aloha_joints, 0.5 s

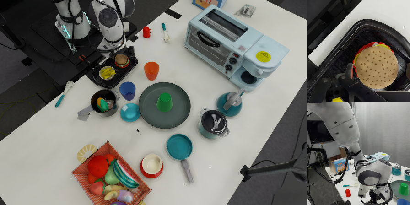R joints 23 6 -24 -154 25 148 22, 353 10 53, -17 19 -97, 72 70 1, 85. Camera 926 -401 880, -29 35 -89, 76 66 1
[0.400, 0.101, -0.422, -2.695, 0.440, 2.577, 0.379, 0.97]

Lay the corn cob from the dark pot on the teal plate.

[0.367, -0.035, -0.449, -2.688, 0.233, 2.465, 0.500, 0.98]
